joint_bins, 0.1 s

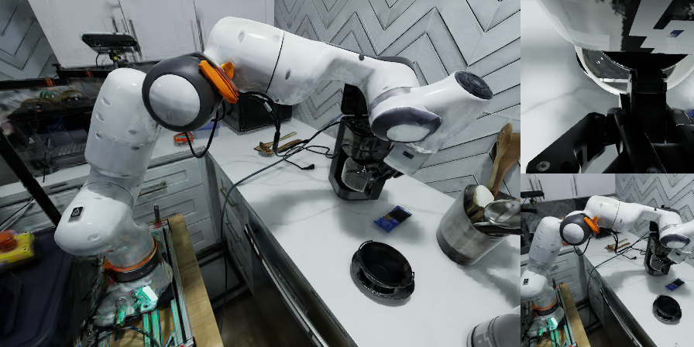R joints -16 30 -9 -79 32 107 79, 696 -178 121, 18 40 -90, 91 -41 0, 26. Camera 151 -486 519, 36 73 -57, 89 -46 -2

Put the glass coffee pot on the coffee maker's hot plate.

128 128 128 127 128 129 128 0
